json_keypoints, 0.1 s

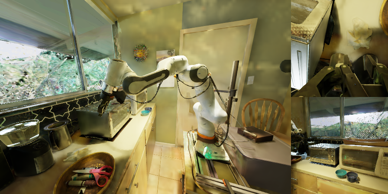R 660 364 517, 48 3 -88, -37 92 -17, 34. Camera 197 759 733, 36 -91 -22, -93 -36 -3
{"arm": {"points": [601.8, 359.7, 622.3, 669.6, 338.8, 521.8, 649.9, 388.2, 512.7]}}

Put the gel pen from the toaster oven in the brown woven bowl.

{"arm": {"points": [626.2, 290.5, 666.6, 684.3, 274.5, 559.4, 661.6, 323.4, 553.5]}}
